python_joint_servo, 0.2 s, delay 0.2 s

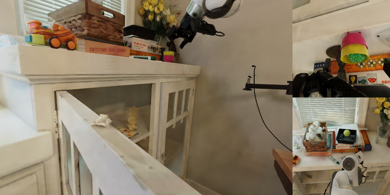R joints -45 -3 16 -126 -16 167 20, 606 -318 78, 57 -38 -73, 55 84 -1, 87. Camera 383 491 -33, 40 -89 -19, -91 -42 5
arm.servo_j([-0.781, -0.055, 0.286, -2.195, -0.287, 2.906, 0.357])
arm.gripper.move(0.087)

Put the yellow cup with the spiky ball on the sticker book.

arm.servo_j([-0.787, 0.077, 0.285, -2.099, -0.381, 2.934, 0.425])
arm.gripper.move(0.088)
